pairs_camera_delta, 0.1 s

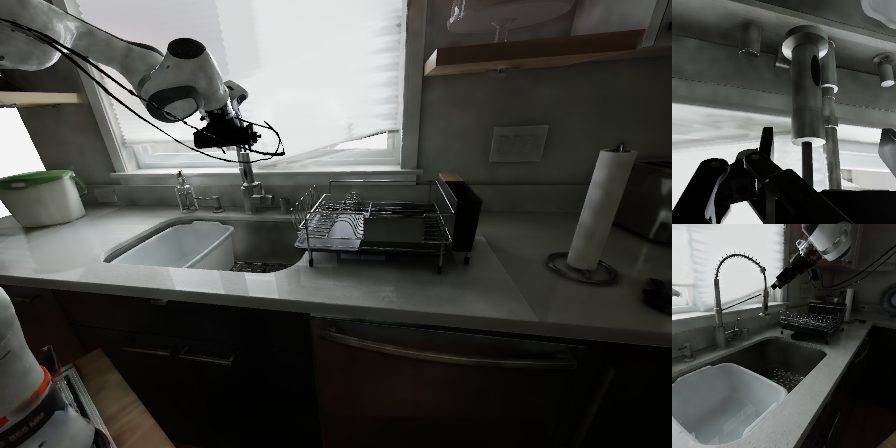R -310 -234 870, -2 35 94, -99 9 -6, 78. Camera 417, -5 -92 -40

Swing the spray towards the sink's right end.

position x=+1 y=+5 z=+13 rotation rx=+0.0 ry=+0.1 rz=+0.0
